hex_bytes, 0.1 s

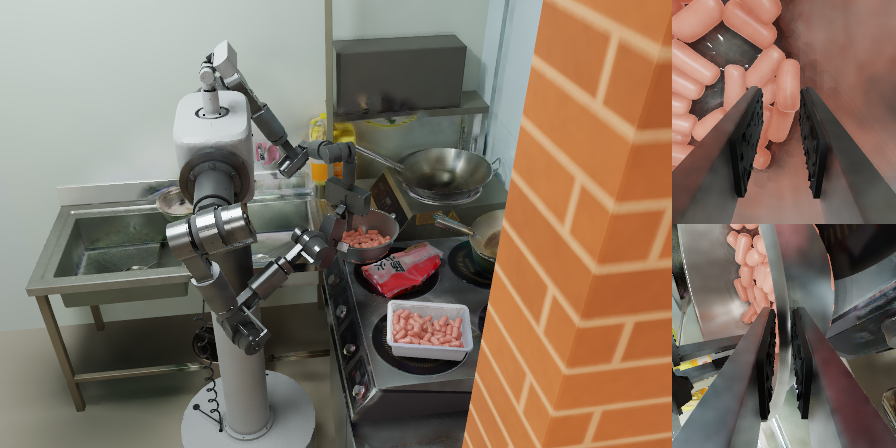R 28 1227 1665, 42 62 67, -33 79 -52, 8. L 36 1259 1824, -3 100 4, -80 -5 60, 20. Camera 1328, 0 56 83, 100 0 0

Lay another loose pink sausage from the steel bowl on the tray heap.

800800800800800800F66800800800800800800C92
